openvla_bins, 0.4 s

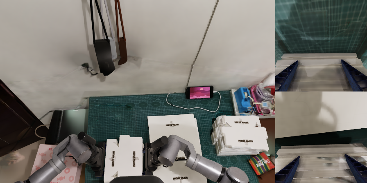R 27 372 1164, -33 46 82, -2 87 -49, 103. L -160 371 1168, 30 48 82, 2 -87 50, 103. Camera 1236, 1 -50 -87

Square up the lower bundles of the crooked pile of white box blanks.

131 127 129 128 130 131 255 132 125 129 128 130 132 255
